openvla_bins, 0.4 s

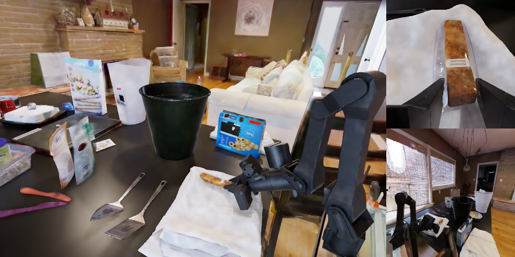R 115 184 696, -79 24 56, 47 -34 81, 24. Camera 476, 4 -91 -41

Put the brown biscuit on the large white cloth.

127 127 129 129 129 130 50
